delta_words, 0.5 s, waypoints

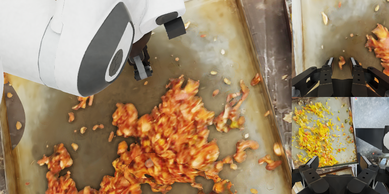R 320 430 36, 0 100 0, -7 0 -100, 85. L -127 728 275, 0 100 0, 31 0 -95, 33. Camera 754, -15 95 27, 99 16 0

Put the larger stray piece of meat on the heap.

L left 1 near 1 ccw 1 close 17
